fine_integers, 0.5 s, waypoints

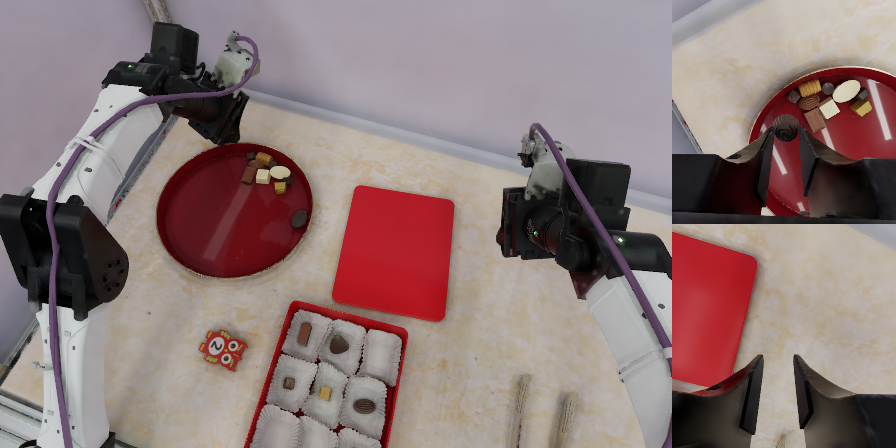R 527 -162 136, 59 26 -76, 40 -92 0, 32. L 588 366 111, 58 -20 -79, -40 -92 -6, 26. Camera 152 1 750, 43 15 -89, 33 -94 0
52718,-16242,13639,-27625,-5797,-10157,3185,58757,36590,11060,28362,-6146,9854,2628

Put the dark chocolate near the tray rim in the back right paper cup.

52717,-16229,13653,-27612,-5816,-10155,3192,45788,19561,12121,25508,-11434,7554,0
